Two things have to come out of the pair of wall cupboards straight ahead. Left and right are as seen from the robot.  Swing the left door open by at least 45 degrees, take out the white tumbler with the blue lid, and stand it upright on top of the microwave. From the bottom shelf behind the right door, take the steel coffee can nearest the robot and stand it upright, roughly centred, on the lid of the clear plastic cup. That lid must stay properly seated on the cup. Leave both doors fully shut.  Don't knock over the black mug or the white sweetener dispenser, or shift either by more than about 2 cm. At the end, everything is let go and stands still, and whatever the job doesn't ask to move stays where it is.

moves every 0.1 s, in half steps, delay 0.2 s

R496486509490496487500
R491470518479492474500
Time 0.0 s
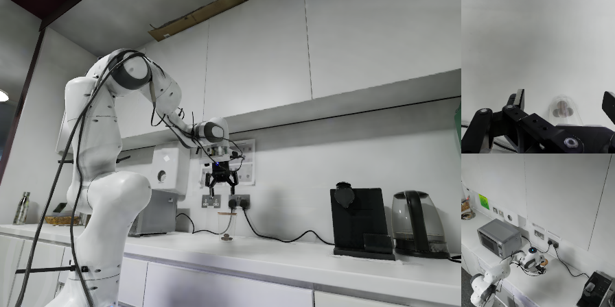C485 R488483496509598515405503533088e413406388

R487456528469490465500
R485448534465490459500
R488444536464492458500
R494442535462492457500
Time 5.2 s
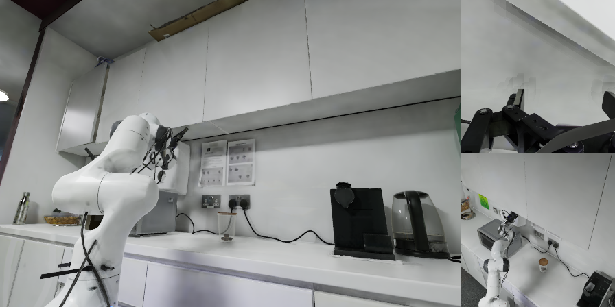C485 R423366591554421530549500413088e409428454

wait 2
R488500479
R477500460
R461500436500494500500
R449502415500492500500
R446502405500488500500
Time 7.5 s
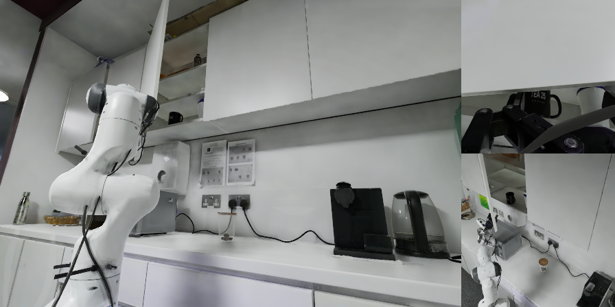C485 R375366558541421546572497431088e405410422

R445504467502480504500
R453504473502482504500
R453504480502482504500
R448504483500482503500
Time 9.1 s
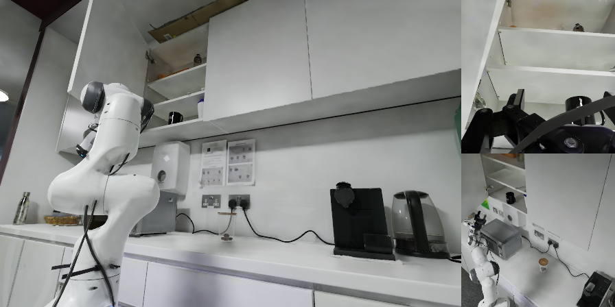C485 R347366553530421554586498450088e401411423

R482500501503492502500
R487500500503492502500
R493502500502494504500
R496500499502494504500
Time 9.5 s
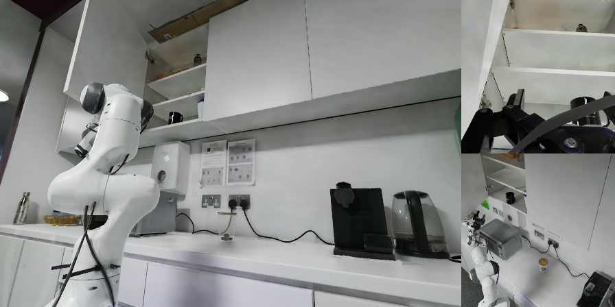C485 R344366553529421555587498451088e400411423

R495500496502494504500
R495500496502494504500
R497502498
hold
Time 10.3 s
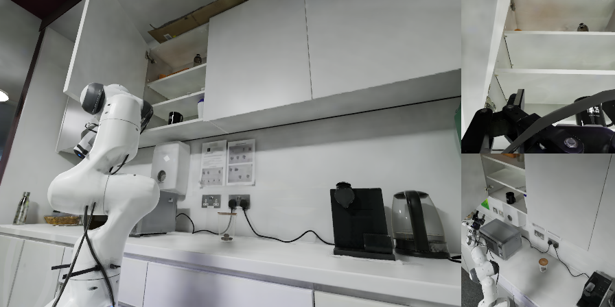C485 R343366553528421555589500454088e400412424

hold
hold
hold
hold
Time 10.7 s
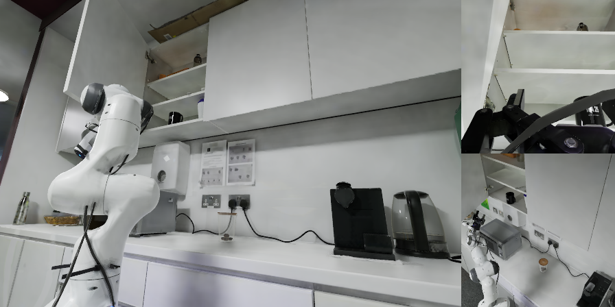C485 R343366553529421555589500454088e400412424

R527498510494504505500
R555496523487508510500
R579494534479510514500
R592492541475512517500
R594490538472512517500
R593488536472512517500
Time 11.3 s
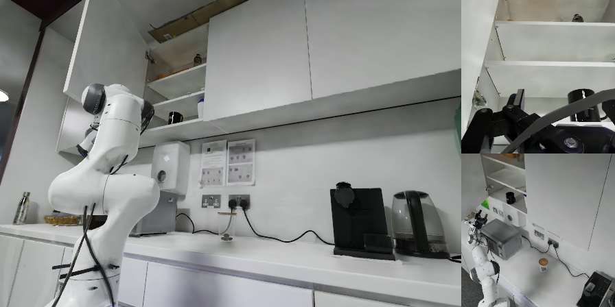C485 R350366557534425557587503452088e401412424

R593490536472512517500
R593492536471512519500
R591494538470512517500
R593492532470512517500
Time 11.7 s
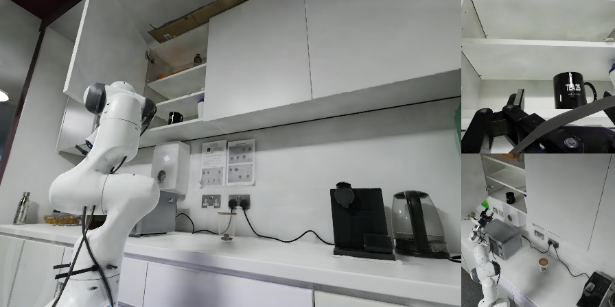C485 R364364563543435562584505447088e403411423

R594488525470512517500
R594486520470512517500
R592482504470512517500
R591478488471510519500
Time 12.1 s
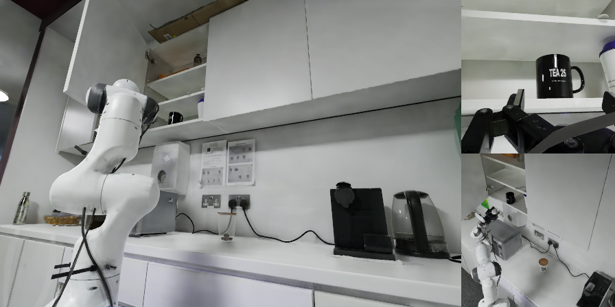C485 R379362569553447566580506441088e404410423

R587476477471510519500
R581472461472508517500
R577472450474508515500
R573472445475506514500
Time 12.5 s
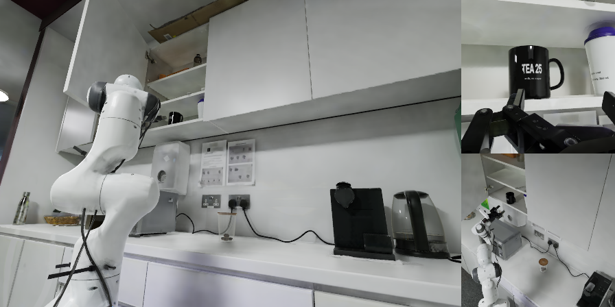C485 R393358568562460568576507435088e407409420

R579474451475506514500
R583476459474506515500
R587478467474506515500
R590480487474506515500
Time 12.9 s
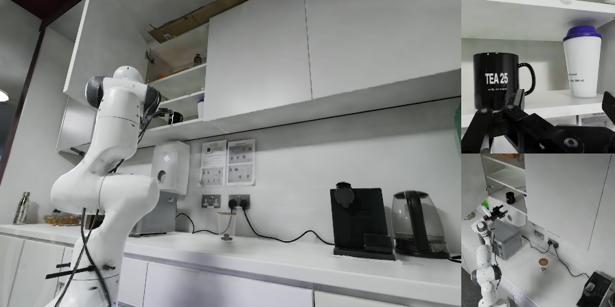C485 R404353561568472568572506431088e409408414

R590484507474506515500
R584488520475504514500
R559492524479502512500
R547496530483500510500
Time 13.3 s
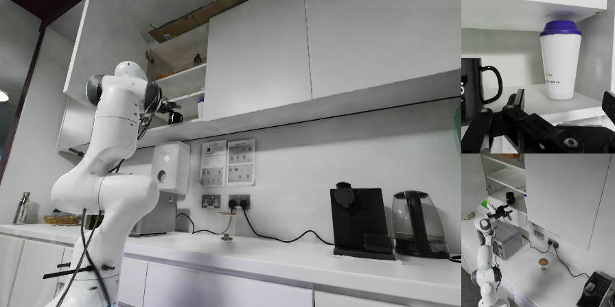C485 R418348558573484566568504427088e410407413

R538498533486500509500
R535500533486500509500
R532498531487500508500
R525498526487498508500
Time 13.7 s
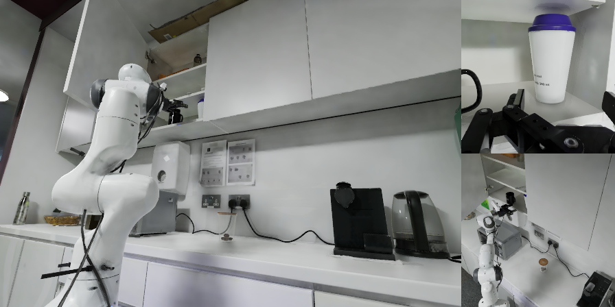C485 R427347560575491565565503424088e411408417

R520500523488498506500
R516500519491498506500
R514502518491498506500
R515504516491498506500
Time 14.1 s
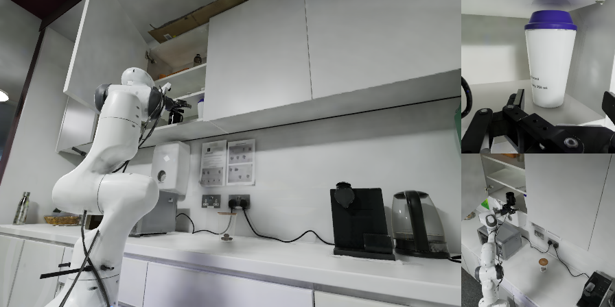C485 R431346563576495564564502424088e411409421

R515504516489498504500
R510504513491498506500
R504506511492498504500
R501506508492498504500
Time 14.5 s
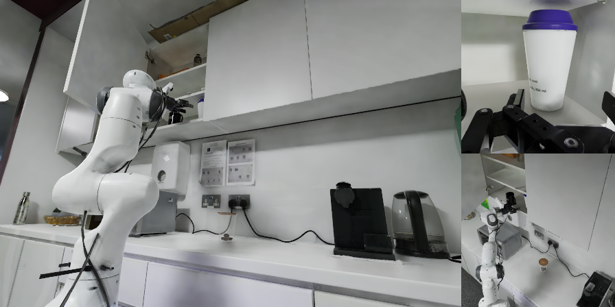C485 R434345564577496564564502423088e411410424

R500508507492498504500
R499508504492498504500
R498510503492498504500
R499508502493498502500
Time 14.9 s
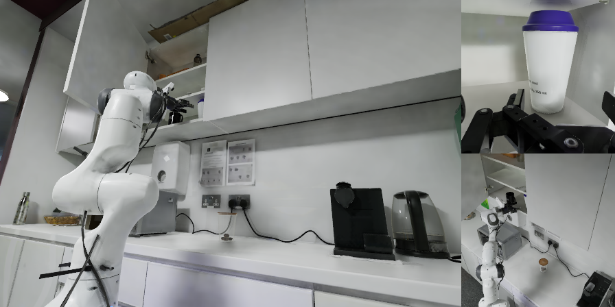C485 R434345565577497564564501423088e411410425

R497506500
R497504500
R497502500
hold
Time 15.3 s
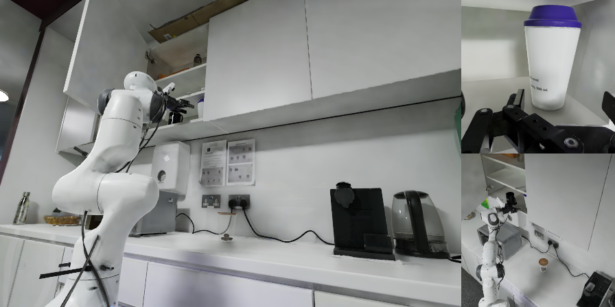C485 R434346565576500565565500424088e411411426

hold
hold
hold
R519508522
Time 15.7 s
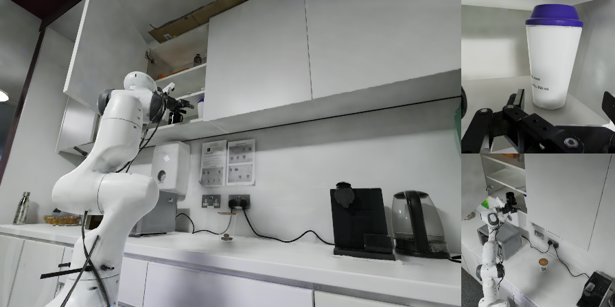C485 R434346565576500565565500424088e411411426

R537514545502498501500
R544518558
R546510559
R545502556502494497500
R543494549502494497500
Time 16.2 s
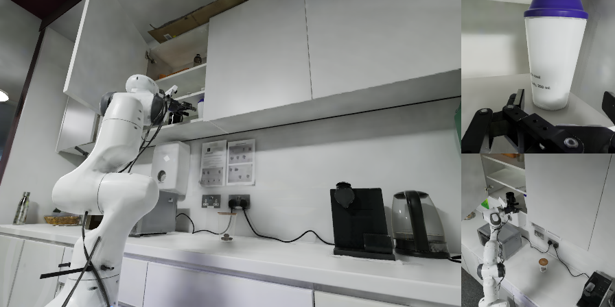C485 R438349570577502564564500423088e412412429

R541490545504494498500
R541490543
R539490544
R538490543
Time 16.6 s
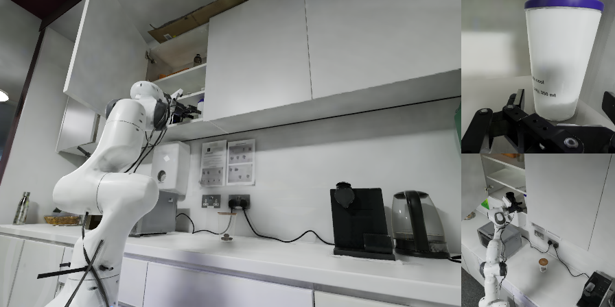C485 R445350576576501565565500424088e413415436

R536490539
R531490535
R524490525
R519490522
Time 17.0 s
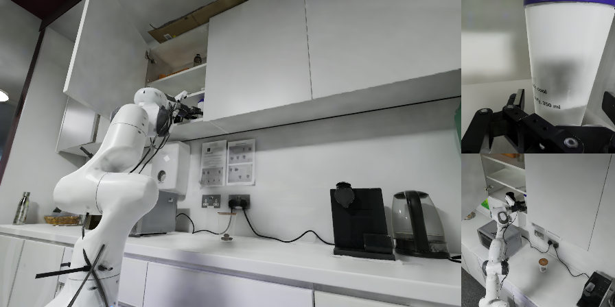C485 R449350581576501565565500424088e414418442

R520490520
R520490520
R524492521
R524492521
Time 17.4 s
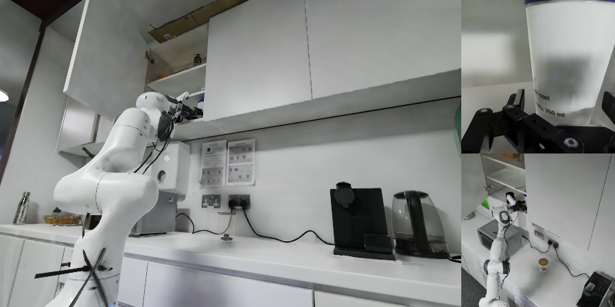C485 R451350583576501565565500424088e415422447

R521494518e508536543
R516492515e508528533
R514492511e507522525
R514490505
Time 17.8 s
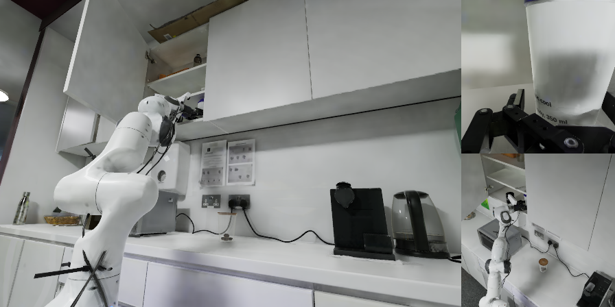C485 R453350585576501565565500424088e415425451

R513490502
R512492501
R510492500
R506494502e501506506
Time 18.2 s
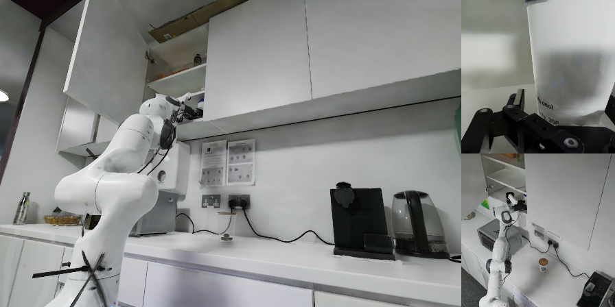C485 R454349586575501566566501425088e416426453

Re498506506
hold
hold
hold
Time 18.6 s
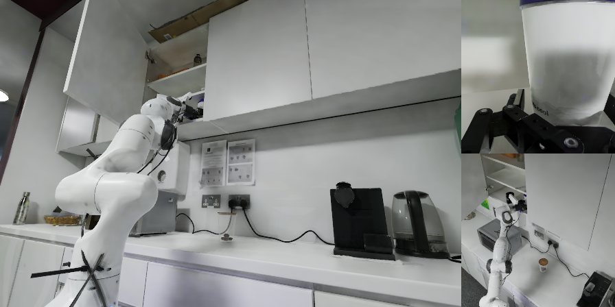C485 R455349586575500566566500425088e417427453

hold
hold
R498500499500502500460
R498500499500502500460
R498500499500502500460
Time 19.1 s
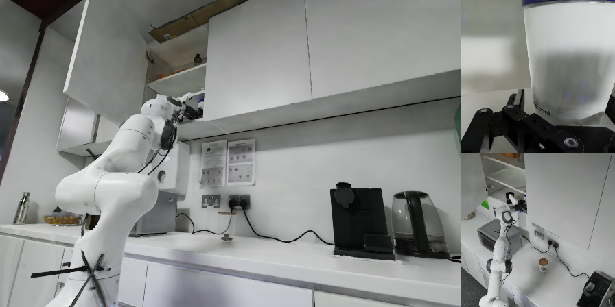C485 R455349586575500566566500425087e417427453

R498502499499500502460
R498502499499500502460
R498502499499500502460
R498502499499500502460
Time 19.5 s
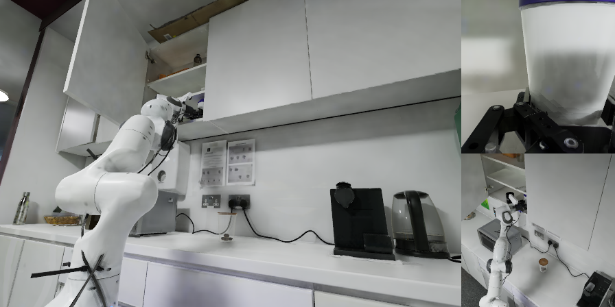C485 R455348586575499566566501425072e416427453

hold
hold
hold
hold
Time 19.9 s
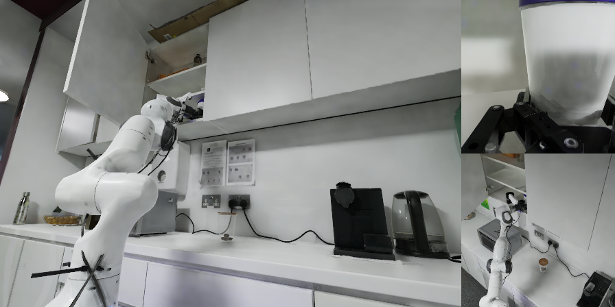C485 R455348586575499566566501425072e416427454

R485496484
R469490472
R449490452
R435492434
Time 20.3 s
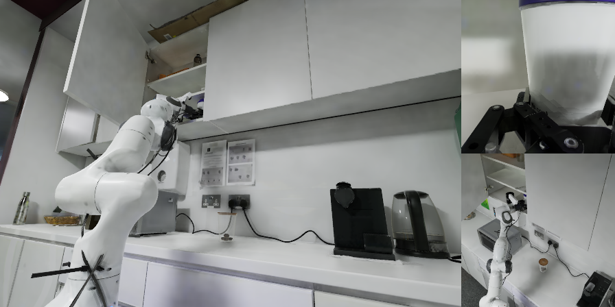C485 R454348586575500566566501425072e416427453

R430494420
R428500412
R431506409
R431510411
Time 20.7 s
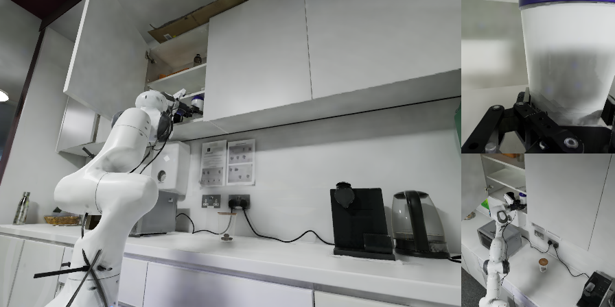C485 R444346580574501568568501426072e413420444

R431512411
R430512413
R430510413
R428516416
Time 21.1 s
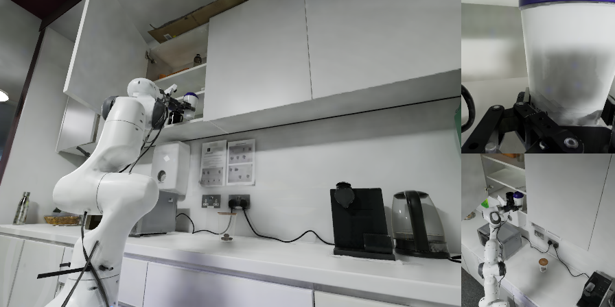C485 R433346570574502567567500426072e411413432

R425522420504500495490
R431544436504498495490
R438564449506494495490
R451582466506492495490
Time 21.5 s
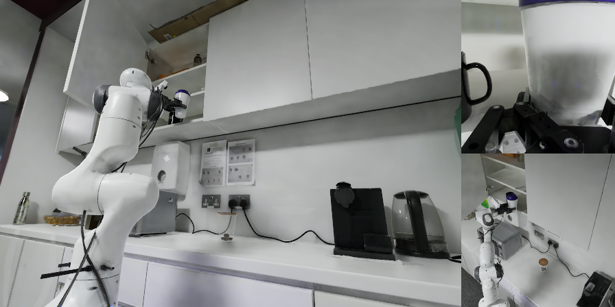C485 R422348561574503567567500426072e409409422

R460592477506490495490
R464592485506488495490
R464592488506486495490
R464592488506484495490
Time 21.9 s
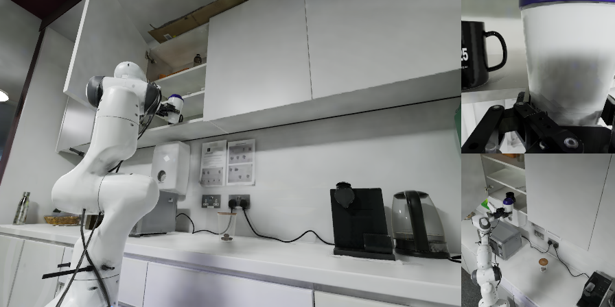C485 R414359558572504570570500428072e409407413

R464590488508484496490
R464590488508482496490
R464590488508482496490
R464590488508482496490
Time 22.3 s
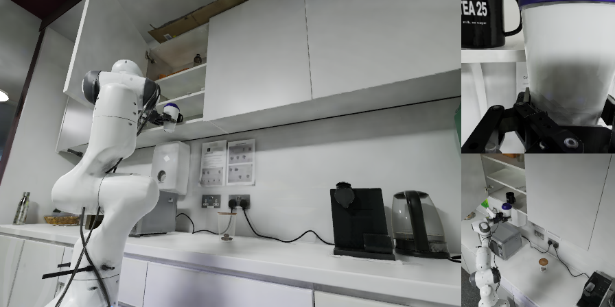C485 R408373560567504574574500433072e410406408

R463590490507482498490
R460590493507482498490
R458588496507482498490
R456586502507482498490
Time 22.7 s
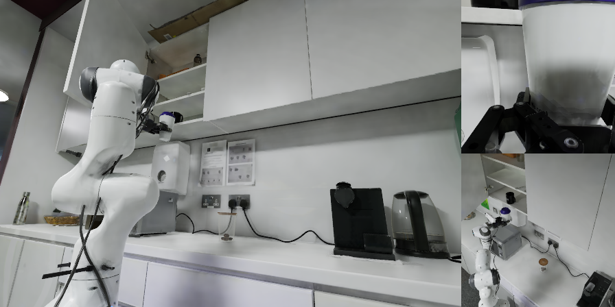C485 R403386562562503578578500438072e410406404

R452584507507482498490
R452582511506482499490
R447580521506482499490
R446578529504482501490
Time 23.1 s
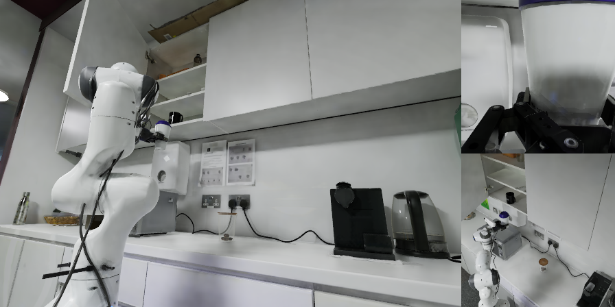C485 R397399564557502582582499443072e410406404

R444576535504482501490
R443574543504482501490
R443570547504482501490
R441566549504482501490
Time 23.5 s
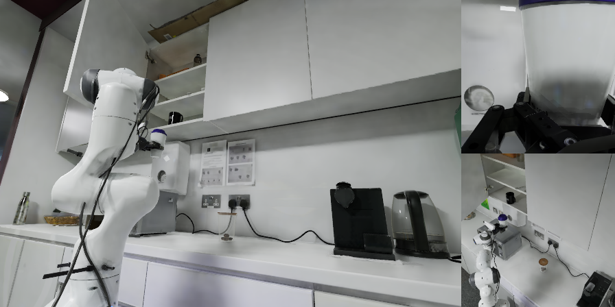C485 R390411569552502586586499448072e409407408

R439562555504482501490
R437556561504482501490
R438554563503482502490
R437556565503482502490
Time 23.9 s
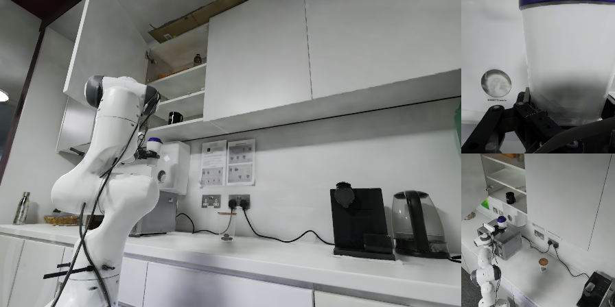C485 R383422576547501588588499453072e408408415

R437556565503482502490
R437558565505482504490
R446568552505484504490
R457574541505486504490
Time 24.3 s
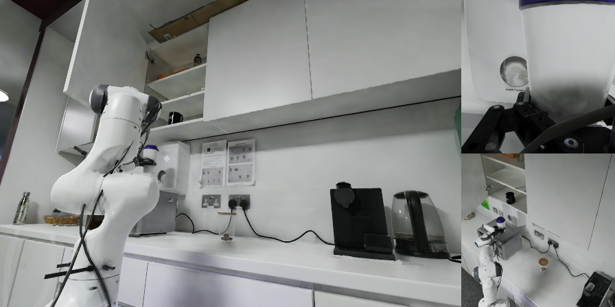C485 R376431584542501591591498458072e406411425

R471556526503488502490
R482550511503490502490
R487540500505492504490
R489540494505494504490
